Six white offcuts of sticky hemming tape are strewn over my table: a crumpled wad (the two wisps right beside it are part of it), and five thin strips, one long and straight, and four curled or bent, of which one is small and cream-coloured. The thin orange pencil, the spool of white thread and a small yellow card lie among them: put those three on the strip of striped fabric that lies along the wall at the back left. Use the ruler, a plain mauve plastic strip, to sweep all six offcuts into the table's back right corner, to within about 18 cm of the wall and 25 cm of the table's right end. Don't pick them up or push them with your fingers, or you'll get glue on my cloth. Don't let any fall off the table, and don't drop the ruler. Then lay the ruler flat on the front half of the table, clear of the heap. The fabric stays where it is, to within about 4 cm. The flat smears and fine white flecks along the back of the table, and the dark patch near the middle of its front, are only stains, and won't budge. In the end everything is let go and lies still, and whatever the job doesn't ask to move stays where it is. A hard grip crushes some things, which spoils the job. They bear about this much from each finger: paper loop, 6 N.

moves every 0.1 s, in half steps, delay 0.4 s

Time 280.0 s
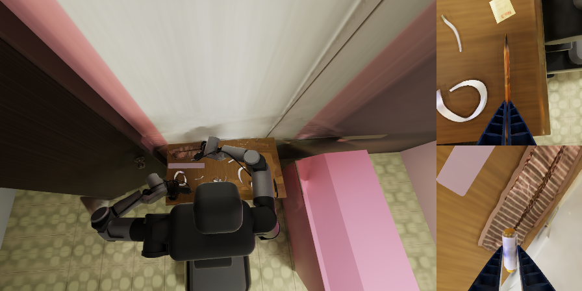C571 R480819354485595526440470574019e542724305 L437814281526597500496501400002e374727240

R500528496 L501500514
R500516496 L499502516
R500506498 L499502518502500500499
R500502498500498500517 L499500520
R500500498500498502517 L499500520
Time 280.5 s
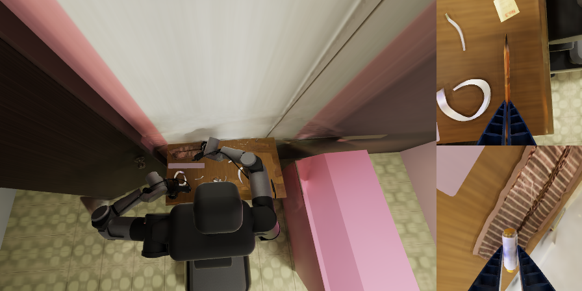C571 R480825355485595527441470574019e539727303 L437814283526597500496501400002e374727242

R500498498500500502512 L497500522
R502496500 L499500522502502500499
R500484498 L499500518
R502474498 L499500512e499492514
R500466500 L499502510e499492514
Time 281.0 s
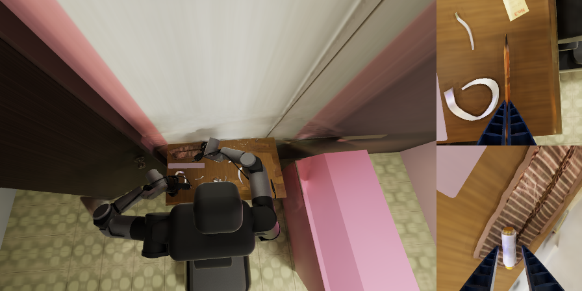C571 R480825355484595527441469574034e540727303 L437814287526597500496501400002e375728244

R502466500 L499502510
R500474500 L500500506
R504476498 L500500504
R508474496498502500500 L500502504
R510470495 L500502506
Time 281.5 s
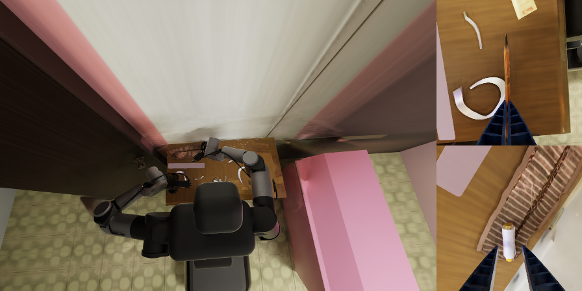C571 R481820354484595527441470574034e542725304 L436814291526597501495502400002e375728247

R508470496498502500500 L500500506
R508470494498502500500e520494503 L500500504
R508470496498504502500e522494501 L500502504
R508476492 L500502504
R517484489494506500500 L498502506
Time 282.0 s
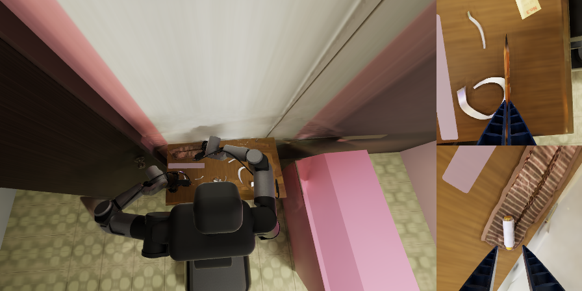C571 R483814352485596525441471576034e546721306 L437814292526597501495503400002e376728248

R521486487492508500500 L498502508
R523486489492510502500 L498502508
R523488489492510502500 L500500508e499492510
R525490486492510502500 L500500508e499492510
R525492484492510500500 L499500510502500500499
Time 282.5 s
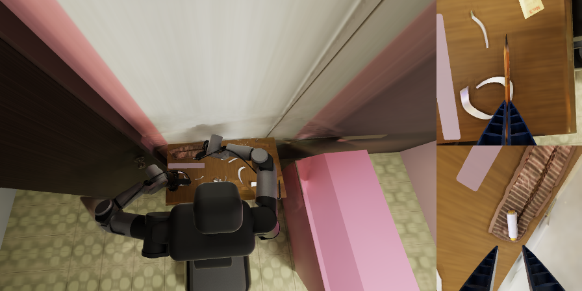C571 R486809350486596522445474580034e551719306 L436814294526597501495503400002e376728249

R517496489494506500500 L498502506
R515494491494506502500 L499502514
R519494487492508502500 L498502526
R525492486492510500500 L500502530502500500499
R525492484492510500500 L498502530
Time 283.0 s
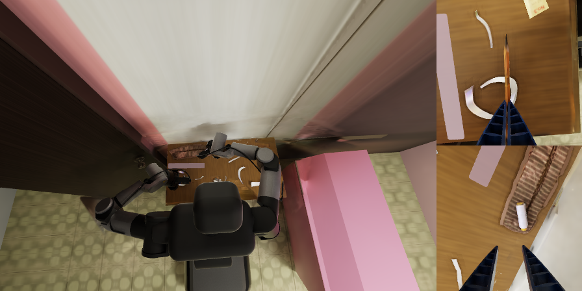C571 R492806347486598517453478586034e557717306 L436814296526596502495503400002e377728251

R525492484492508502500 L498502528
R525494484492508502500 L498500530502502500499
R519494489494508500500 L499500524
R517494489494508500500 L499502522
R517494487494506502500 L500502526
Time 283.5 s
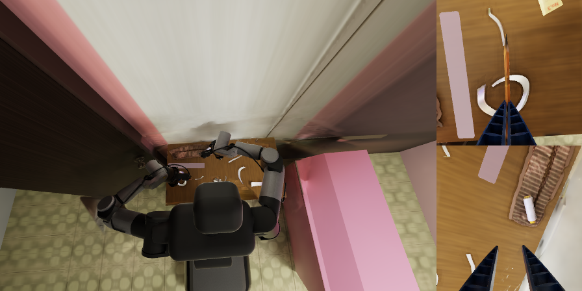C571 R497804344486598512459483590034e561716305 L436814303526596503495504400002e378729254

R521494487494508502500 L500502528e507496524
R519494487492508500500 L500502530e507494524
R519494487492508500500 L498500530502502502499
R519494489494508500500 L500500530
R521494487494508500500 L500502528
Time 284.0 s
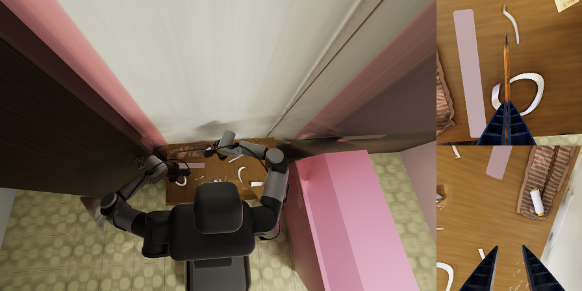C571 R502803341485599508466488593034e566715304 L436814309527596503495505400002e380730258

R519494487494506502500 L498502530
R512496493496504502500 L499502518
R510498493496504500500 L499502516502500500499
R509496489494506500500 L499502522
R515494489492508500500 L500500530
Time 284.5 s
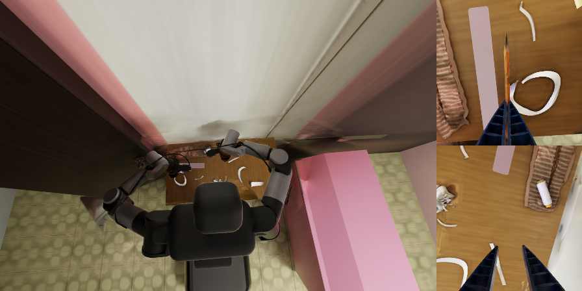C571 R507801338485599503473493596034e570714303 L435814318526597504494506400002e383731263

R515494489492508502500 L500500530
R514496491494508502500 L498502528502500500499e509492519
R513496489494508500500 L500502528e509492519
R513496487494508500500 L498502530
R513496489494508502500 L500502530
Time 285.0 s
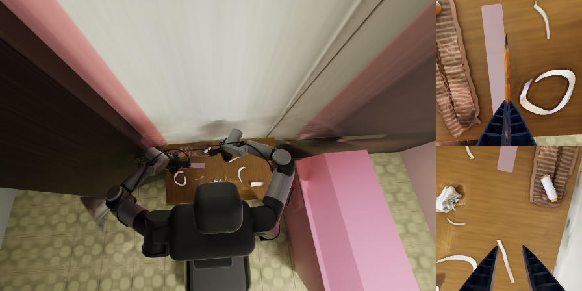C571 R510800336484599498478498597034e573713303 L435814323526596505494507400002e385731267

R510498493496504500500 L499502516
R506498494496504500500 L499500518502502500499
R504496494494506502500 L499502524
R508496494492508502500e504488500 L500500528
R510498493494508500500e504486500 L500500528
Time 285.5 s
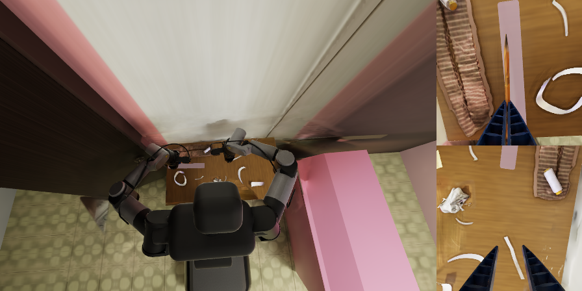C571 R513799334484599495484502599034e575712302 L435815330526596506494508400002e388731271

R510496497496508500500 L498502528
R508496496494508500500 L500502530
R508496496494508500500 L500502528502500500499
R508496496494508500500 L500500528e513492521
R504498496496504502500 L499502518e507490516
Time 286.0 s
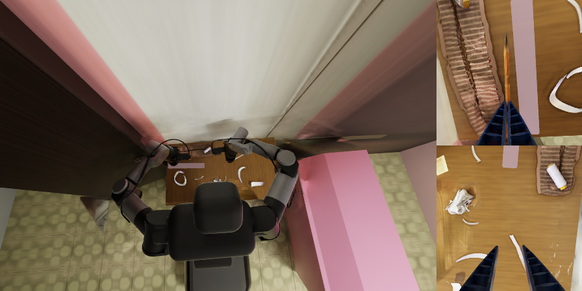C571 R514799332482598490490508599034e576711301 L434815337526596507493509401002e391731275

R506498494494506502500 L499510516
R508498492492508500500 L499520514
R512496493492510500500 L501524516
R510496491492510502500e506488498 L501524518
R512496491492510502500e508486500 L501526518502502500499
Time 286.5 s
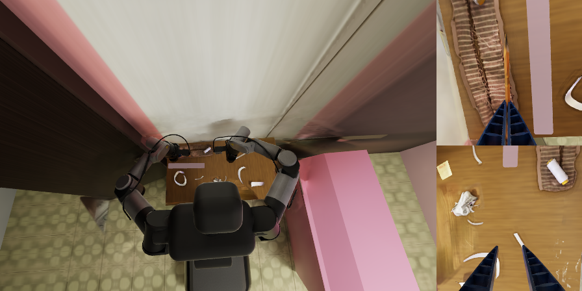C571 R515798331480597487496513599034e577711301 L434816342526596508493510401002e395731279

R512496495492510500500 L501526518
R506496498496508500500 L501516510
R510496491492512500500 L500518506
R515494485486516503500 L500526502
R521494483482520503500 L500532500
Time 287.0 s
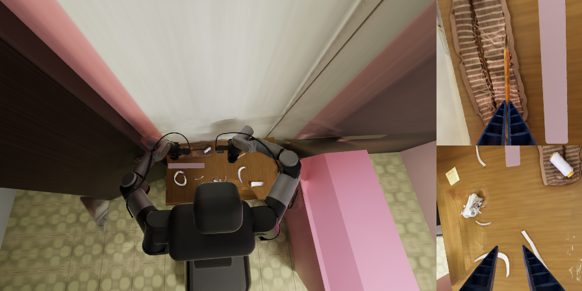C571 R518797328478596481504520598034e579710300 L434822346526596508492510401002e399733282

R513496489490512501500 L498520498
R513496489488514501500 L498508496
R515492481484520503500
R519494483484520503500e516490493
R519494483484520503500e514490493 L498502498500500500522
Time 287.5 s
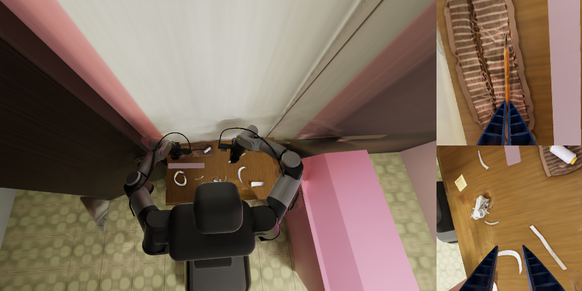C571 R521796326474593475516530594034e581709299 L434827347526596508492511401002e403735283

R521492485482522501500 L498502498500500500522
R519492485484520501500 L500500500500500500515
R519494483484520503500 L500498500
R519492481482522503500 L500496500
R519494483482520503500 L500494500
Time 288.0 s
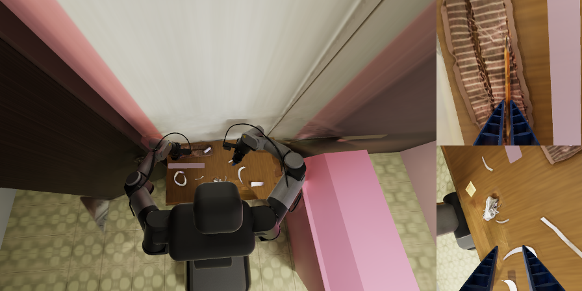C571 R525794321466587466532545583034e585709297 L434827347526596508492511401022e403735283

R519492483482520503500 L498484500
R519492481482520503500e517492489 L498476498
R519494483484520501500e515490489 L498474500
R515496489490514501500 L500474502
R510496493492510500500 L498476502
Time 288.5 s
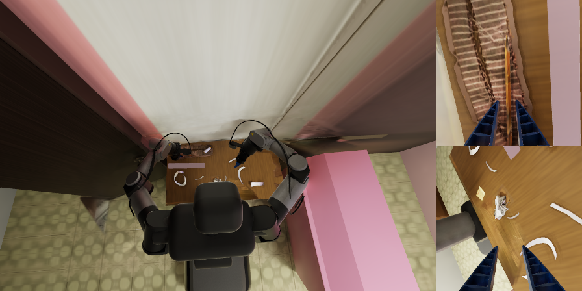C571 R528792317457581460543557570034e588709294 L433826347526596508492511401022e402735282

R510500491492508500500 L498476502
R508498492494508500500 L500478502
R508498492494508500500 L500480502
R506498494494506502500 L500482502
R506498494496506502500 L500484502
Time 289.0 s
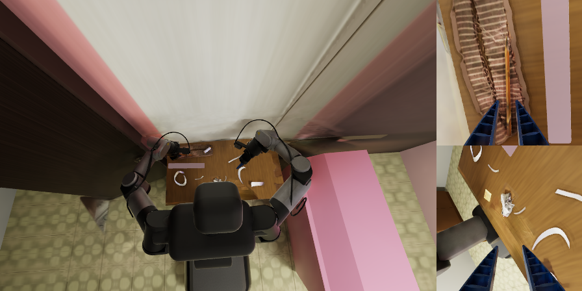C571 R531790314451576458550564558034e591708292 L433820347526596508492510401022e399732282

R506498496496504500500e502486500 L500484502
R504498496496504500500e500486502 L500486500
R504500500498504500500 L500486502
L502490502
R504500498498502500500 L500490502
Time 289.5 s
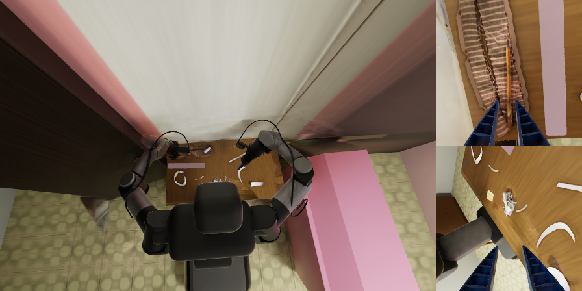C571 R533790312448574457553568552034e593708291 L432817347526596508492510401022e397731282

R504498496496504500500 L500488500
R506498494496504500500 L500486502
R506500494496504500500 L502486502
R506500494496504500500 L500486502
R506500494496506500500e502488500 L500486502
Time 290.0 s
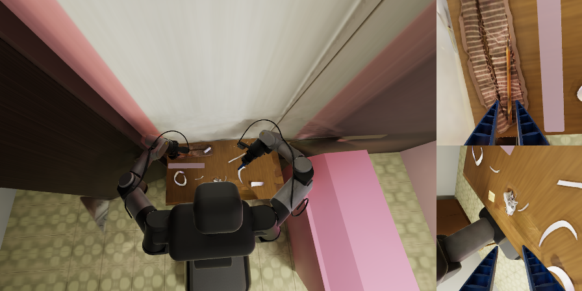C571 R533789312447573457553569549034e593707291 L432815346526596508492510401022e397730281

R506498494496506500500e502488500 L500486502
R506498498 L500486502
L500490502e494486504
L502494502e496488504
hold
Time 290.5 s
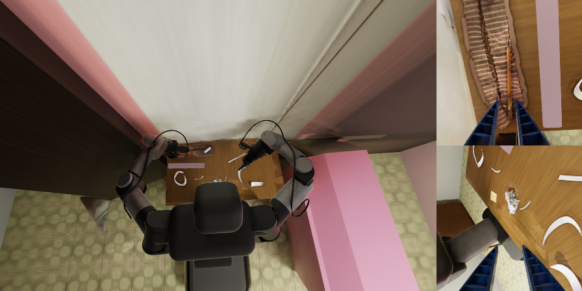C571 R535789311445571457555570545034e593706290 L432812346526596508492510401022e396729281

hold
hold
hold
hold
hold
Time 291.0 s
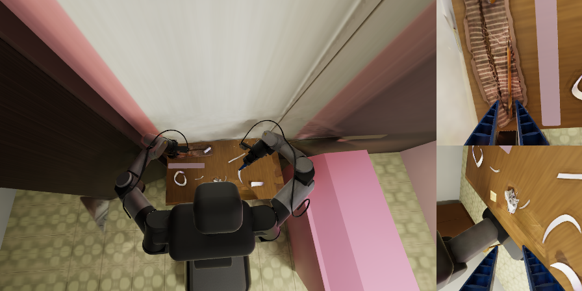C571 R535789310445571457555570544034e594705290 L432811347526596508492510401022e394727281

hold
L513502481500496500500
L526502460498492500500
L533506442496492500511
L534506438496492500511
L538506436496492500506
L538506436498492500508
L538506438498490498507
L538506436496490498500
L522504461
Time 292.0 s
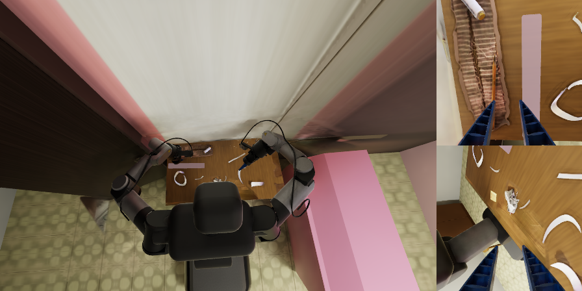C571 R535789310444571457555570544034e594705290 L441811334526596508502508400033e390727276

L524504459498496500508
L529504448498490502508
L540506432496492500500
L524504459
L524504459496496500507
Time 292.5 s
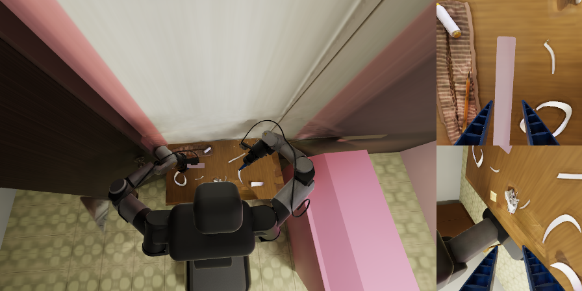C571 R535789310444571457555570544034e594705290 L449811322526596510510507401042e387729272

L531504448496490500507
L544506431496492500500
L523504457
L526504458498496500507
L531504450498490500507
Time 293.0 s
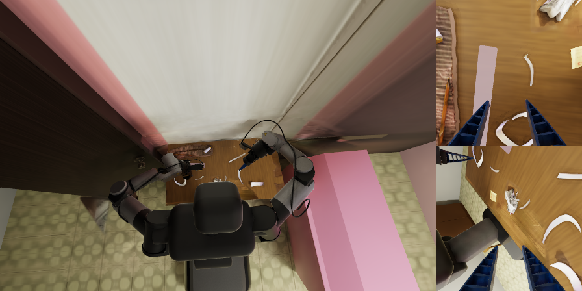C571 R535789310444571457555570544034e594705290 L457812310525596509518505402052e387732270

L544504431496492498500e512516501
L526502458e507500510
L522502465498496500500
L526502462498492500500
L531502452498494500500
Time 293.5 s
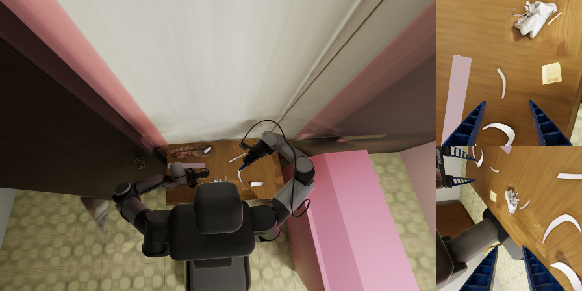C571 R535789310444571457555570544034e594705290 L466813296525596509526502404059e390737269

L524502463498496500500e513504513
L518502471498498498500e509492519
L511500481500498500500
L509502483
L511502485500498500500
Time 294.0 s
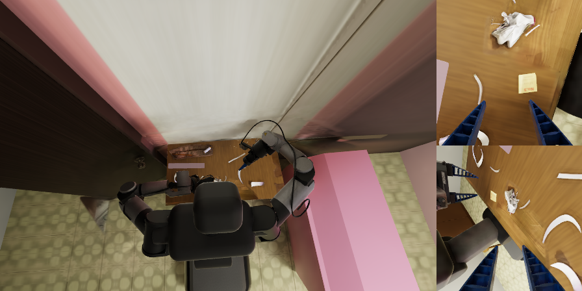C571 R535789310444571457555570544034e594705290 L473813286525597509531500405059e393740270

L509502485e507488520
L507502486e508482526
L506500492500500502500
L506500492
L506500492
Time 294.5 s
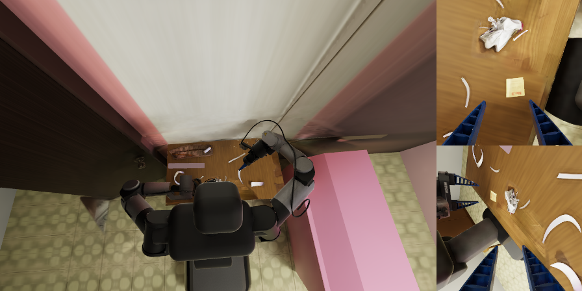C571 R535789310444571457555570544034e594705290 L475813282525596509534500406059e395739272

L502500496e503488514
Le501486514
hold
hold
hold
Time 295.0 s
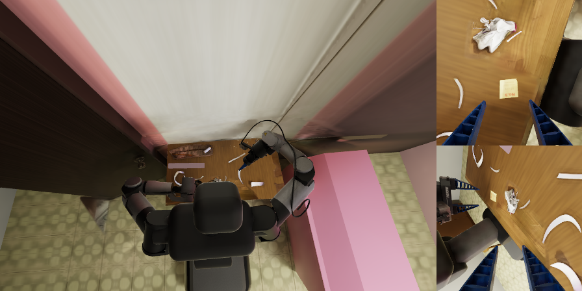C571 R535789310444571457555570544034e594705290 L476813280524597509534500406059e396738275

L500522500
L500544500
L498564494498498500500
L498572494
L496554494
L498532496
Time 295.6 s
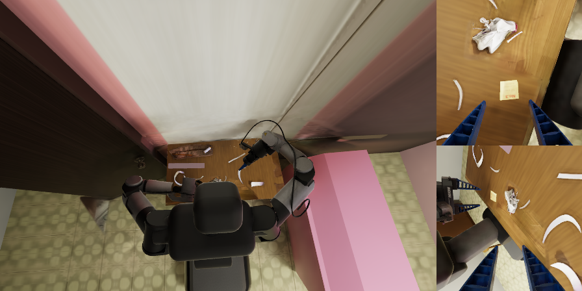C571 R535789310444571457555570544034e594705290 L476817281524597509534501406059e397738275

L500522498
L500518498
L500514498
L502508500
L500504498
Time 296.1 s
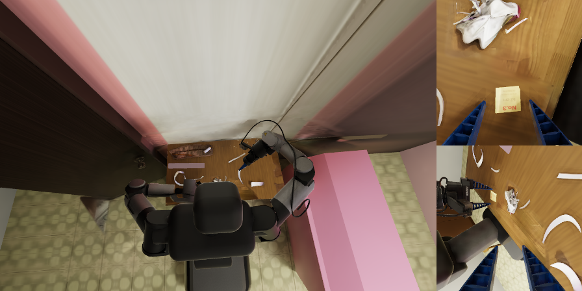C571 R535789310444571457555570544034e594705290 L476828281524597509535500406059e398742272

L500502498500500500461
L500502498500500500461
L498502498500500500474
L498502498500500500488
L498502498500500500488
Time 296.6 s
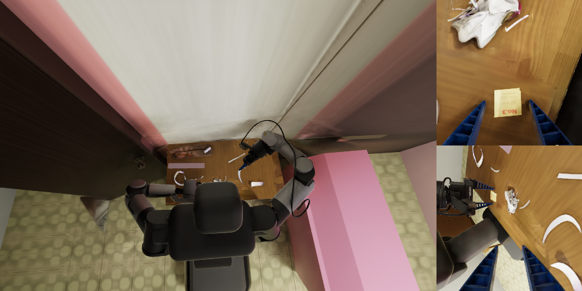C571 R535789310444571457555570544034e594705290 L476830281525597509535500406046e398743272

L498502498500500502488
L498486498
L498468498
L502440502
L502422506
L502430508e494460530
L500448508e496462528
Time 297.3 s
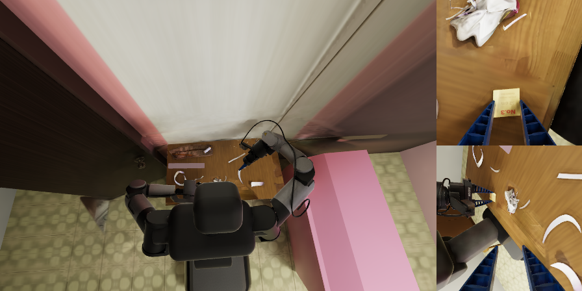C571 R535789310444571457555570544034e594705290 L476827279524597509535500406033e398742273

L498474506
L500492504
hold
hold
hold
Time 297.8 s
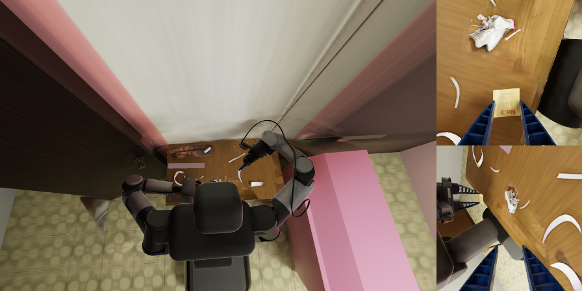C571 R535789310444571457555570544034e594705290 L476814280524597509535500406033e396735277

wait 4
L495500522
L493500543
L490500567504500500490
L490500573
L488500573504498500490
L488500573
L488502573504500500490
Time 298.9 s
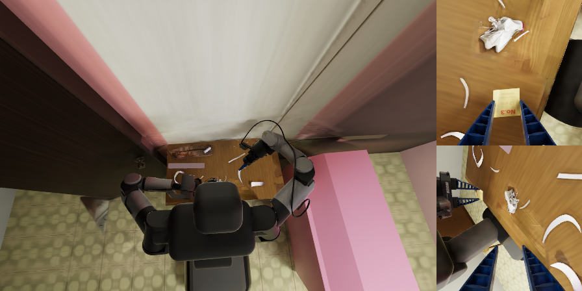C571 R535789310444571457555570544034e594705290 L475814287524597509534500406033e396732279

L488500575
L488500573504500500490
L489500577506498500490
L490502575
L490500573
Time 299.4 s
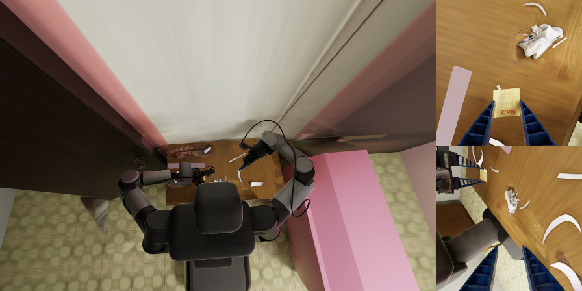C571 R535789310444571457555570544034e594705290 L472814305524597511534503406033e396728282

L490500575504500498490
L490500575
L490500571504500500490
L490500573e523510511
L492500573504500500490e527512510
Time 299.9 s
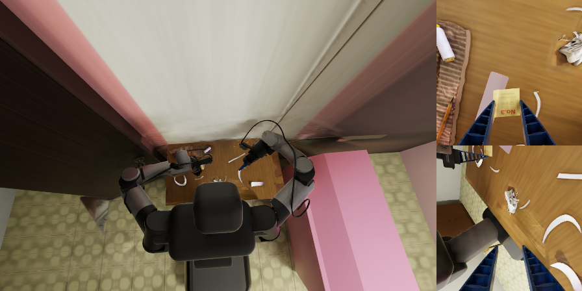C571 R535789310444571457555570544034e594705290 L468815324524596514535505406033e399726286

L490502571
L488504571504498500490
L490500575
L493528554
L496552540
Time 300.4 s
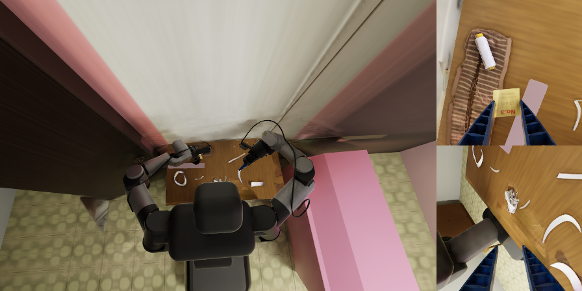C571 R535789310444571457555570544034e594705290 L465815342523596516534508406033e405727289

L499548520
L498540504
L500538500
L500528496
L500510496
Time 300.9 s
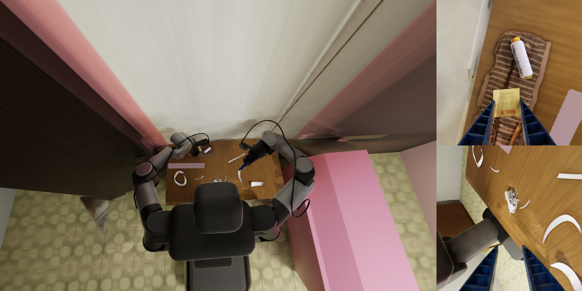C571 R535789310444571457555570544034e594705290 L463822355524595519535510407033e414730292

L500502498502500500521
L500500498502500500521
L498500498500502500514
L498496498
L496476498
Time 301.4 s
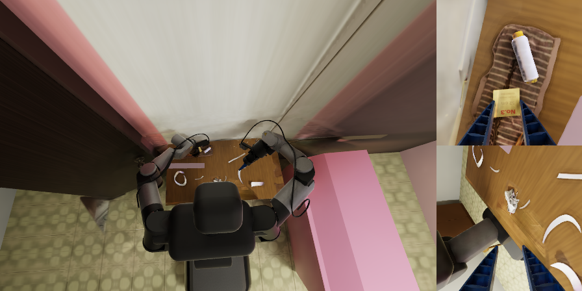C571 R535789310444571457555570544034e594705290 L464826355524595519535510407045e416732292

L496456498
L489434491
L483422479500504502500e451470489
L474448461495514512500e463480490
L471482446491522519500
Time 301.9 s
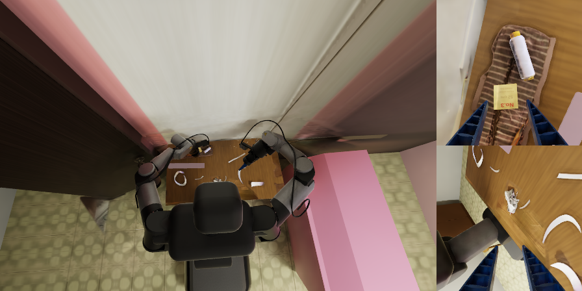C571 R535789310444571457555570544034e594705290 L463822354524595519535509407052e413730292

L468502434489526519500
L466504438491524519500
L475506457493516512500
L480504465495514510505
L480504467495514510505
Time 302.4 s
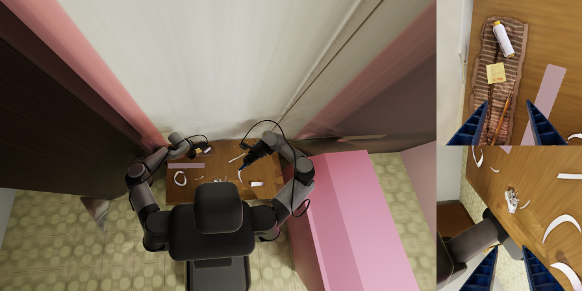C571 R535789310444571457555570544034e594705290 L457812343516598511522507403052e406725290

L482504467495514510500
L484504475496510508500
L489502481498508506500e496480504
L491502485498508506500e498478506
L491500488498506504500
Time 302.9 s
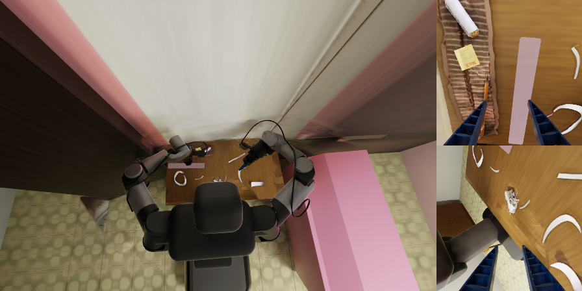C571 R535789310444571457555570544034e594705290 L451813333506600503508503400057e403723290

L493502488498506502500
L491502486498506504500
L491502486498504504500
L491502488498504504500
L494502492e502484506
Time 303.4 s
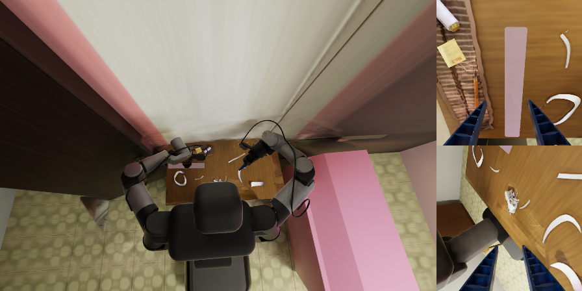C571 R535789310444571457555570544034e594705290 L449813329502600501502501400057e403720290

L498502496e502484506
hold
hold
hold
R498500498 L500512500
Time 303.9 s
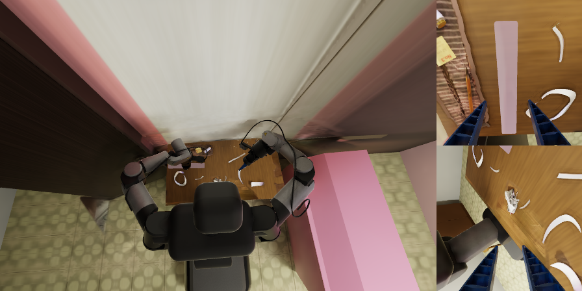C571 R535789310444571457555570544034e594705290 L448813327500600500500500400057e402719291

R498502496 L500524500
R498502496 L498532498
R498502496 L498530496
R498502496 L498528496
R496502496 L500530498
R496504496 L500534496
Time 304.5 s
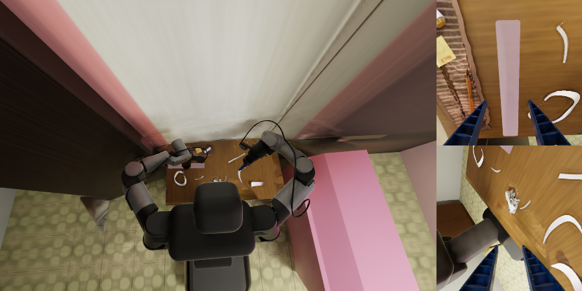C571 R534789310444571457555570545034e594705290 L448817327500600500500500400057e404720291

R498504496498500500500 L500534496
R498504494 L498532496
R496504494 L498528498
R489506489e498492504 L498526496
R485508485e498492502 L500526496
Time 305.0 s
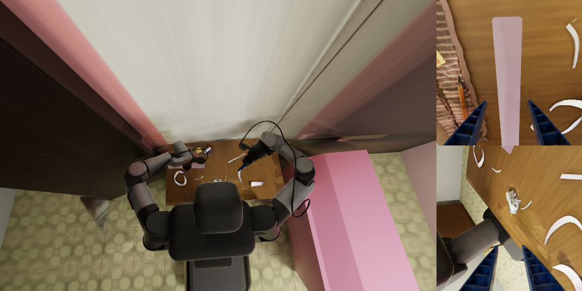C571 R533789310444571457555570544034e594705290 L448824327500600500500500400057e405724291

R481506483 L500520496
R477508483 L500514498
R479508481 L498508500
R479508479 L500506498
R485508485 L500504498
